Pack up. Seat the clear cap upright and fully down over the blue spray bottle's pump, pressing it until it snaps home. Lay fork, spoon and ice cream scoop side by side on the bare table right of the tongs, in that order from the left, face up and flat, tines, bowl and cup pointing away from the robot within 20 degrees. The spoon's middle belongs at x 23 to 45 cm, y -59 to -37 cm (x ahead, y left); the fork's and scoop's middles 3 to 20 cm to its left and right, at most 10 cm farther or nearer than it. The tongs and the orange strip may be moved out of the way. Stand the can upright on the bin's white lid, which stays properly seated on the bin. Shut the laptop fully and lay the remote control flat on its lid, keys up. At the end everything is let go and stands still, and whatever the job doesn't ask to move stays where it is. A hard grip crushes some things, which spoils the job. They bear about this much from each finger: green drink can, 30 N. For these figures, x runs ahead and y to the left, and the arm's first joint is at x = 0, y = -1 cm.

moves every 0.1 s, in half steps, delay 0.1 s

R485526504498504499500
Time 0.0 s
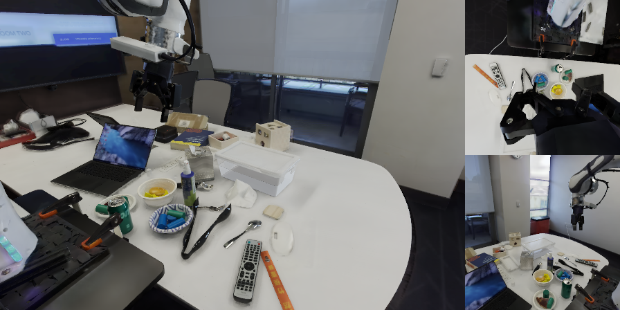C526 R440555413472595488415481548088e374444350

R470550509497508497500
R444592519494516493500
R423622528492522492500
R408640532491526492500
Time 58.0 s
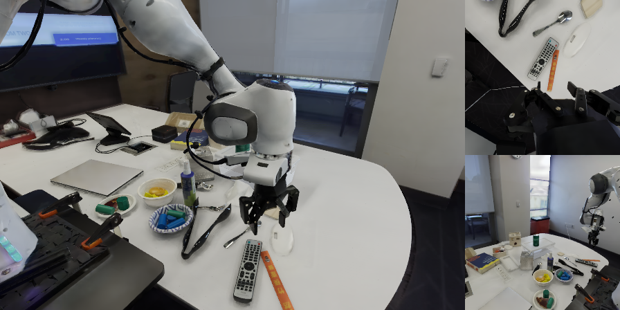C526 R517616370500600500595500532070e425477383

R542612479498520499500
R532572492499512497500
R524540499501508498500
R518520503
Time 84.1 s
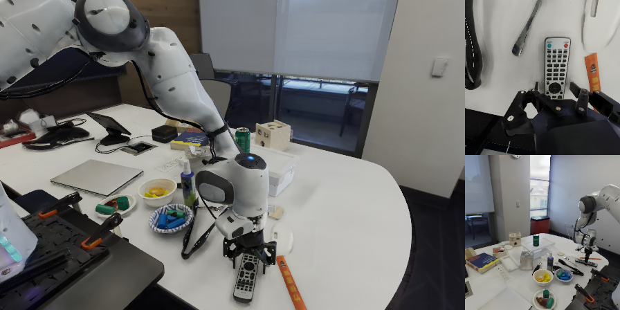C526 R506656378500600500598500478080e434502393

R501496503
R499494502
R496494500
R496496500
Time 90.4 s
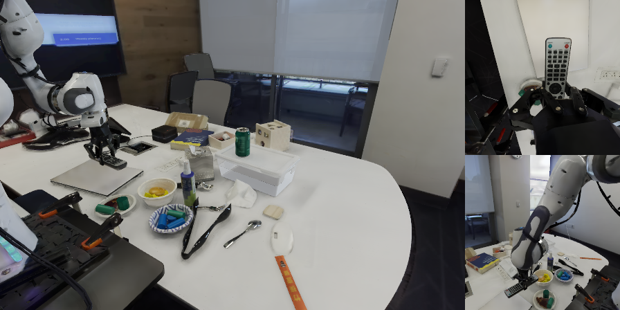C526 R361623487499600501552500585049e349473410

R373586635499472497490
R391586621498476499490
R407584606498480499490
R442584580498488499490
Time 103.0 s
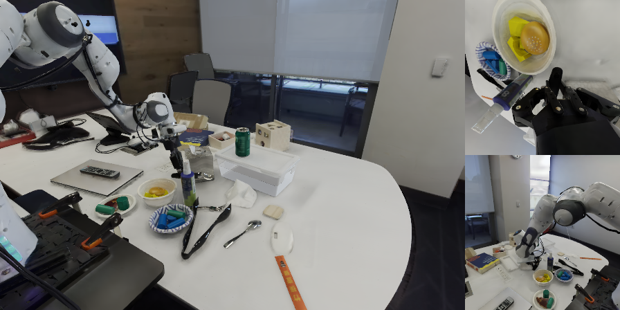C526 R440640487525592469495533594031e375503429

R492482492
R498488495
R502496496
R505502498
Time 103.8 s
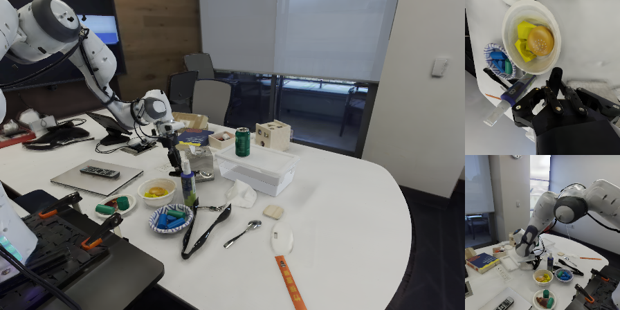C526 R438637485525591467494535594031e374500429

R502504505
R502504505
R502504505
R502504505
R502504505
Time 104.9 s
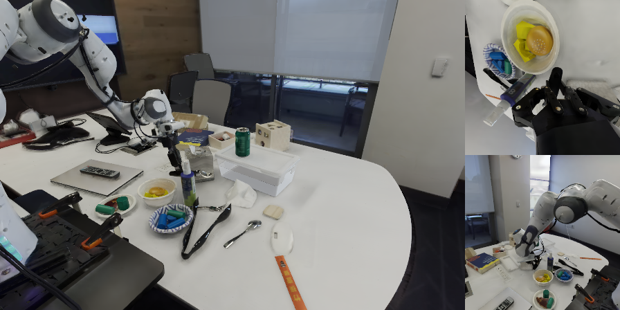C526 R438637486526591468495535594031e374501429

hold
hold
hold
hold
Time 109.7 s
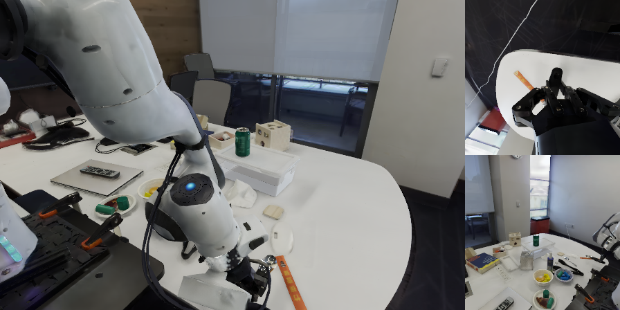C526 R504643350529595515412520543031e437489328

R499554502498494499490
R496540498496494498490
R493530495496494498490
R492526494496494498490
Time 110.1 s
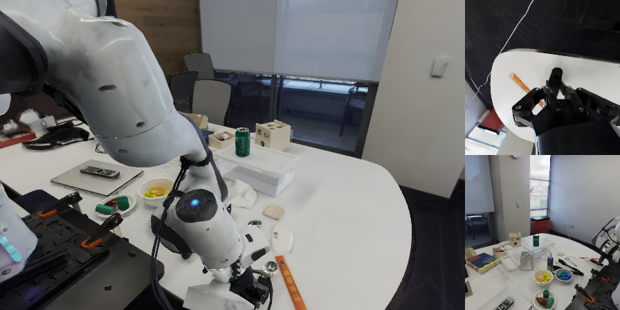C526 R506650351529594516412520543031e440497327

R490520493496494500490
R490516493496494500490
R488514493496494500490
R487512494496494500490
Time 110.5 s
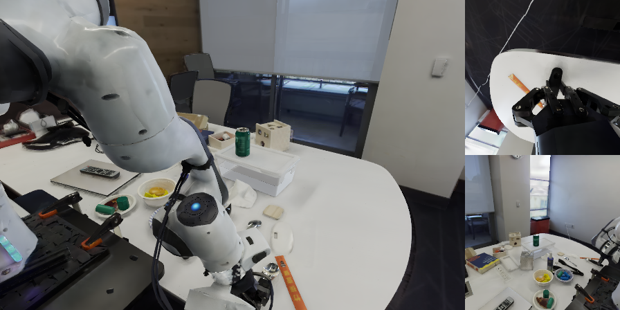C526 R506651351530594516412521543031e441498327

R485512494496494500490
R485512494496494500490
R485510494
R487508494
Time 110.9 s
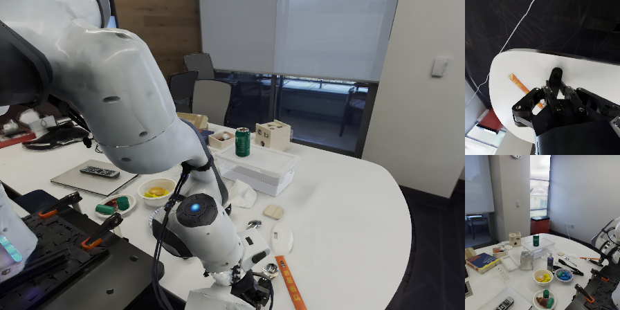C526 R506652351530594516411521541031e441499327

R492504494
R491502496
R491502496
R492502499
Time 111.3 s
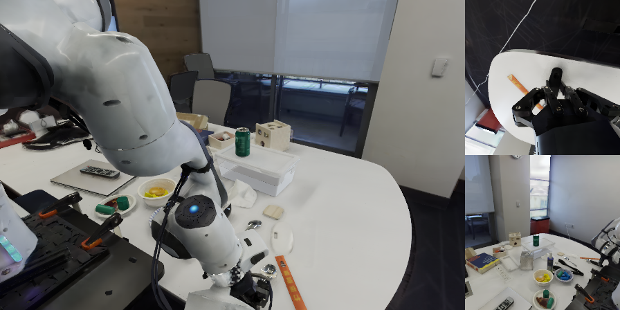C526 R505653351530594515411522540031e441499326

R494500499
R494500499
hold
hold
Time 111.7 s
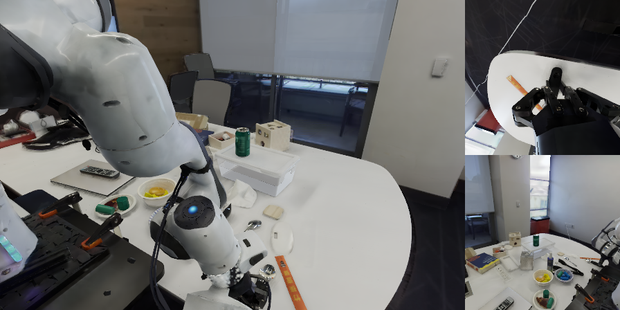C526 R504653350529594515411521540031e441499326

hold
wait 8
R501498503500500500523
R501498503500500500523
R502498501500500500523
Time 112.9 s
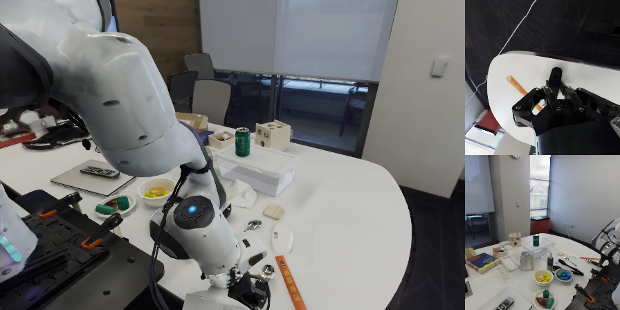C526 R504653350529595515411521540034e441499326

R502498501500500500516
R504498502500500500507
R502498501
hold
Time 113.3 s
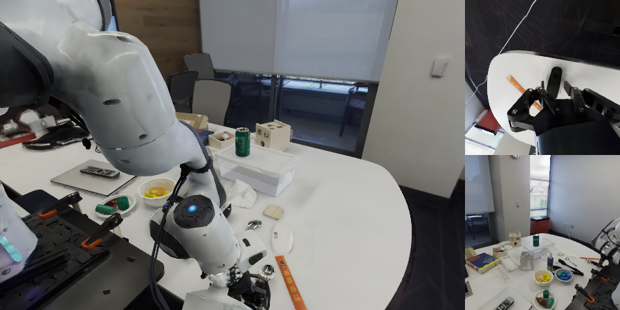C526 R504653350529594515411521540054e441499327

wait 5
R496470498
R494440498
R500420539495508511500
R504416576493512521500
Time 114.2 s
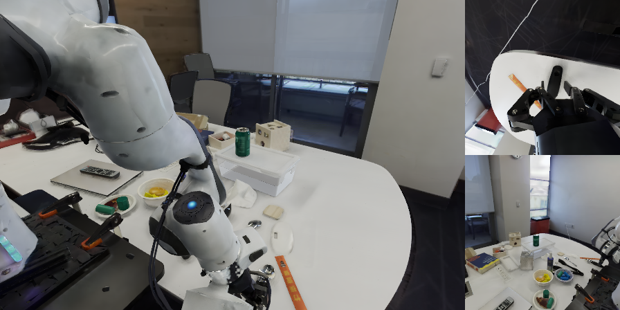C526 R504650350529595514411521540054e440496330

R509428585492512518500
R519444608489514519500
R520466591491514516500
R521488592489518521500
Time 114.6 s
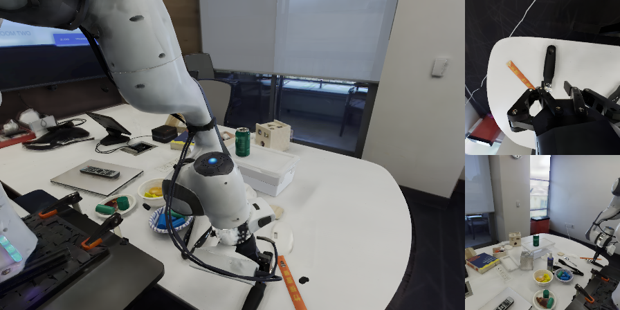C526 R505639365519598509411513544054e437484355

R520502565490516518500
R529506589484520522500
R534508613482522527500
R544510636476524531500
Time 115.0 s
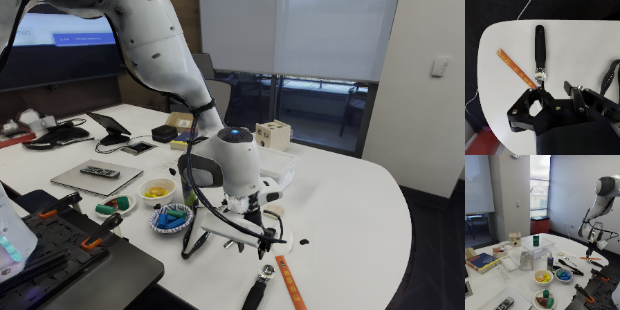C526 R507635380507600504415504552054e432483377

R551516650471524531500
R555524650465524531500
R559532641462524532500
R562538625462522527500
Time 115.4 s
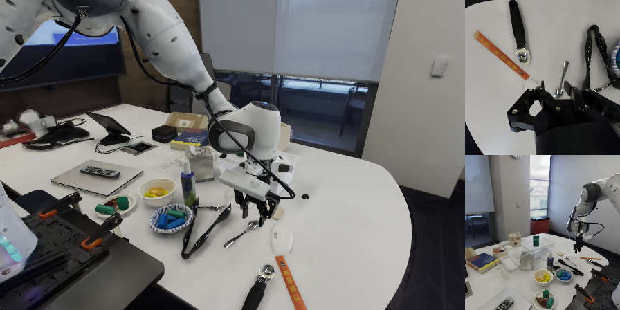C526 R509631405491599496421495561054e427489393

R563544607464520524500
R554550562470514515500
R548552536474510510500
R541550522477508508500
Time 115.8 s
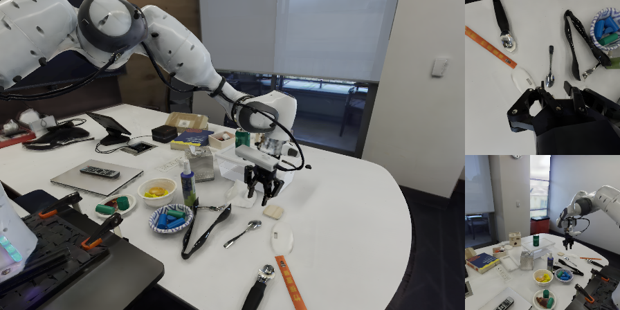C526 R514629424477596485427493568054e430505400

R535546504482506506500
R532542492487502501500
R526540481489502500500
R519538476492502499500
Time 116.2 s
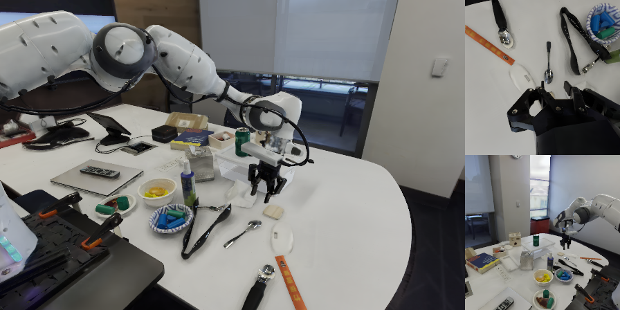C526 R516631429473594481429494570054e433518399

R516534474492502499500
R514534473492502499500
R511530481
R508522492
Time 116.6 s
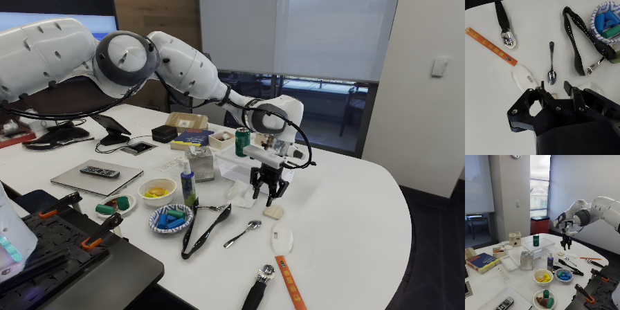C526 R518633426473594478430496571054e434521398

R503510503
R501498509
R501492509
R498492504
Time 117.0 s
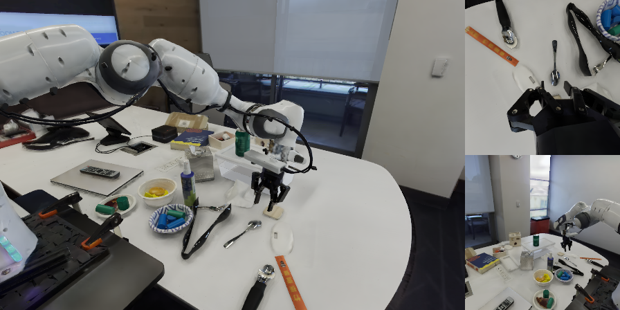C526 R519636425474594477430498571054e435524397

R498494499
R497498497
R495498496
R494498498
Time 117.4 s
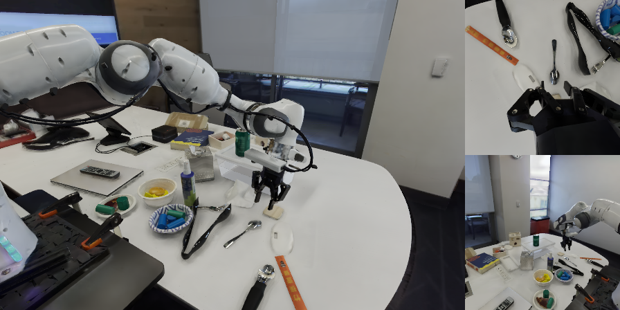C526 R519636426474594477430498571054e435524397

R496498498
R496498500
R496496498
R496496498
R496496498
R496496498
R498498499
R498498499
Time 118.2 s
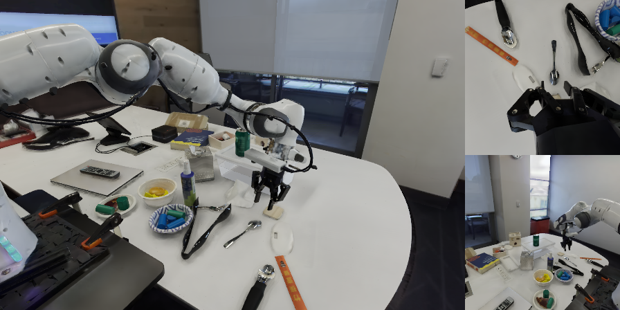C526 R519635426474594478430497571054e435524397

hold
hold
hold
hold
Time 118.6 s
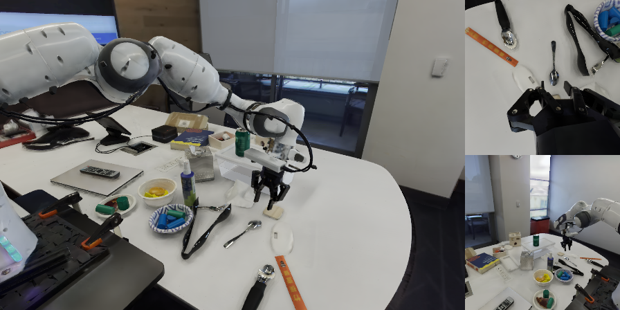C526 R518635425473594478430497571054e435523397

hold
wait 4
R494524499
R484548502
R475570502
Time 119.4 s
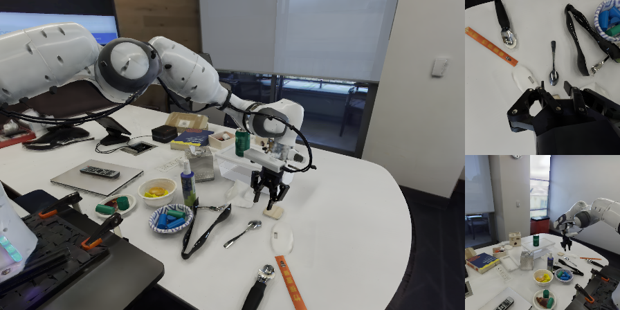C526 R518637425473594478430497571054e435524398

R470586504
R474586504
R483578504
R492560503
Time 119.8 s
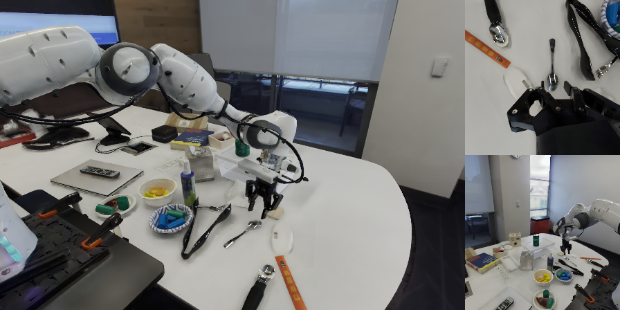C526 R513647425473593477429497570054e434526399

R500546504
R504532506
R505526509
R507522509
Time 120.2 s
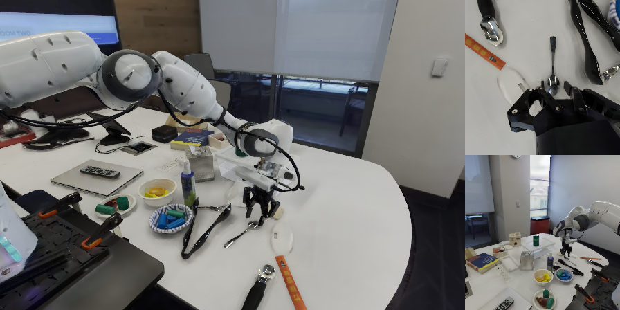C526 R511651425473593476429497570054e434528399

R507522509
R507524509
R505526509
R507524509
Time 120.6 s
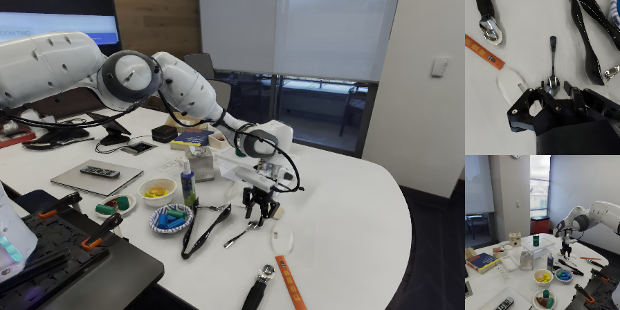C526 R511652425473593476429497570054e434528399

R507522509
R507520509
R509518510
R509516510
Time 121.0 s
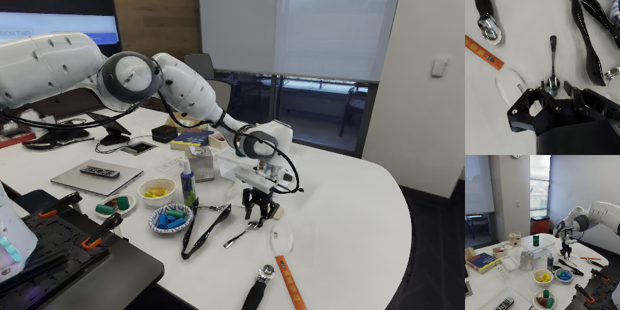C526 R511653424473593476428498570054e434529399

R509516510
R509516510
R509512510
R508506508
R507500505
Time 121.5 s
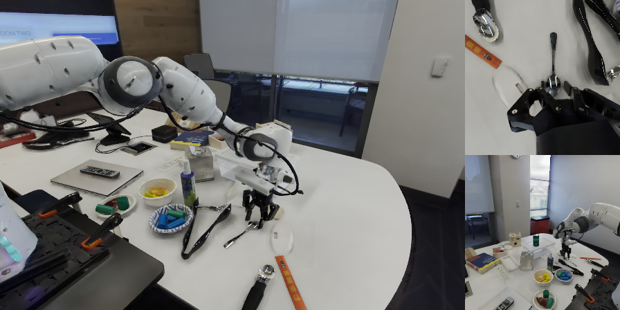C526 R511655425474594477429498570054e434531399

R504498502
R499496502
R496496500
R494498499
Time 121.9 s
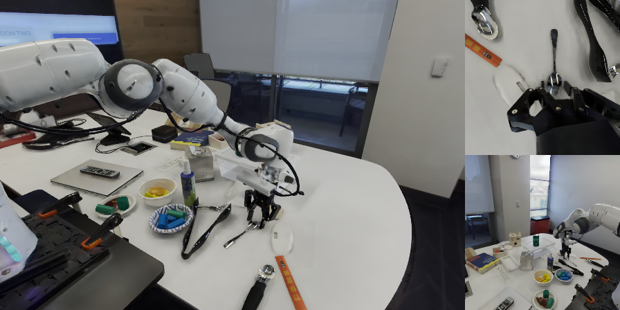C526 R513655426474594478430498571054e434533398

R494498499
R494498498
R494498498
R494496498
R494496498
R496496498
R496498498
R498498499
R498498499
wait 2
R498498499500498500460
R498498499500498500460
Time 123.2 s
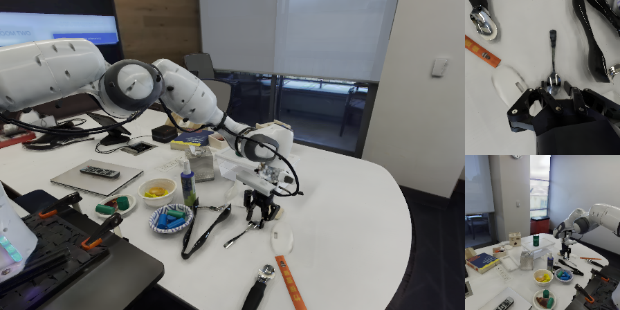C526 R512655426474594478430497571051e434533398

R498498499500498500460
R498498499500498500460
R498498499500498500465
R499498497500498500465
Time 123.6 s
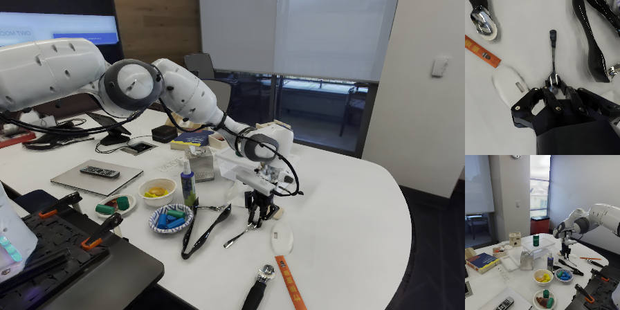C526 R512655426474594478430497571035e434532398

R501498498500498500465
hold
hold
hold
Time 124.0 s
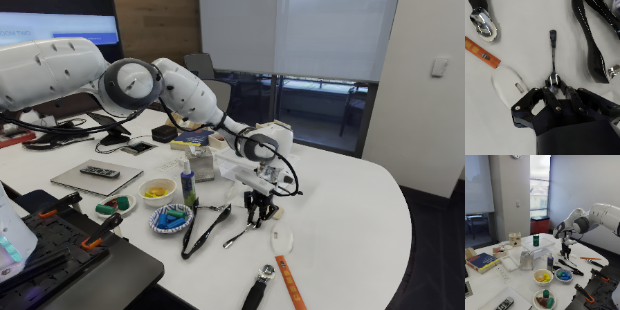C526 R512655426473594478430497571035e434531399

hold
R503466499
R503434499
R498386490490524493490
R493350480479550489490
R486350468465580481490
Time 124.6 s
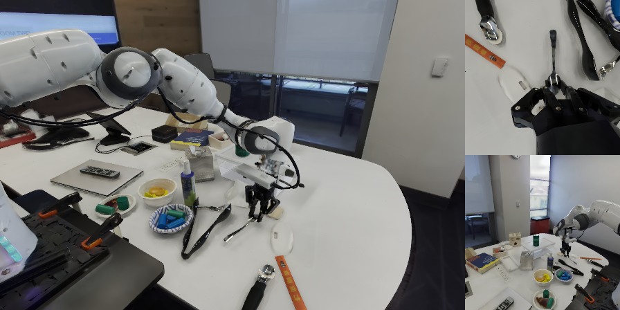C526 R513646426474594478432499574035e433525400

R474364458456598477490
R470392454454610471490
R468416453451614468490
R467432449450616463490
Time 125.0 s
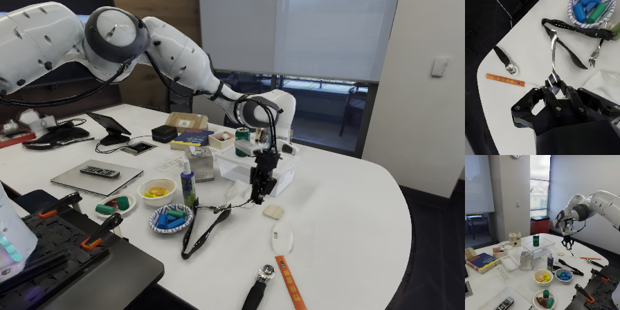C526 R512626421474592471472522594035e428510404

R469438450451616462490
R471440446453614458490
R471440446452614455490
R470444444452612453490
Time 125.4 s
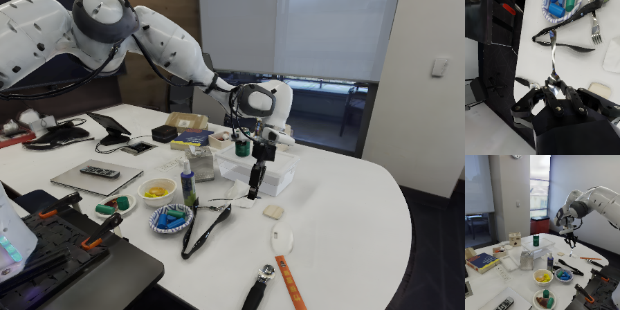C526 R508616410473588462538546580035e421503408

R470446444451610451490
R469452441453608447490
R470454439452608445490
R467456436448606443490
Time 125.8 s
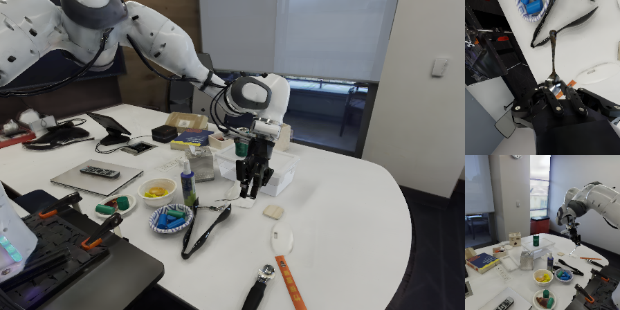C526 R504609399472585454582546535035e415500412

R467458434444602443490
R468466423435594444490
R469474415425588446490
R472492403413566460490
